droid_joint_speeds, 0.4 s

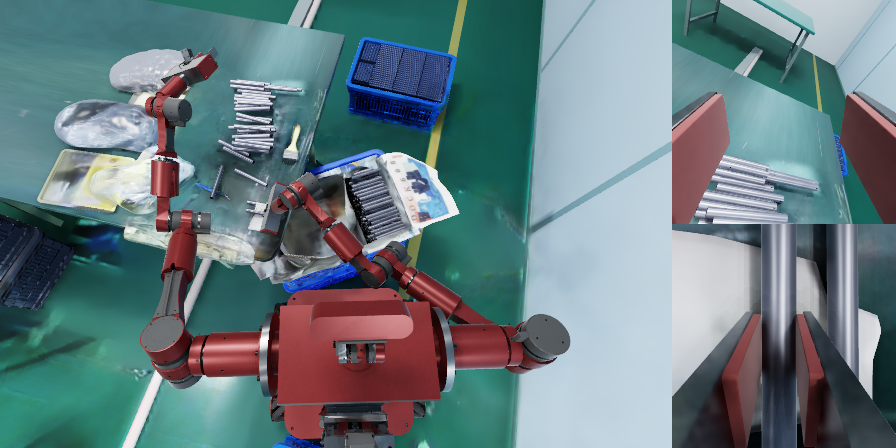R joints 164 -138 -82 -25 -12 77 -37, 456 271 30, 23 39 -89, 96 -24 15, 15. L joints -151 -79 106 -64 -32 47 -19, 894 426 309, 92 -30 -25, -16 -88 44, 50. Camera 1 35 1124, 35 0 -94, -3 -100 -1

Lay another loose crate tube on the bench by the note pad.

[0.00, 0.00, 0.00, 0.05, 0.00, -0.05, 0.01, 1.00, 0.00, 0.00, 0.00, 0.00, 0.00, 0.00, 0.00, 0.45]
